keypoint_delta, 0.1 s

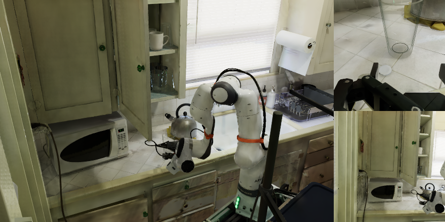R 38 1064 1603, -20 37 91, 98 8 18, 88. Camera 1142, 0 43 90, 100 0 0

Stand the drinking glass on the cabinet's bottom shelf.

R505508504499500496489485505
